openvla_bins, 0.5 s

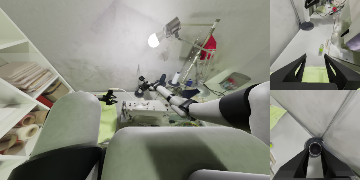R 61 -33 822, -52 5 85, 70 -55 46, 30. L -187 96 741, 77 19 61, 35 67 -65, 55. Base. Camera 695, 0 -70 -72

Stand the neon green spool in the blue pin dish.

126 134 139 128 128 126 0 140 144 130 128 128 126 158 128 128 128
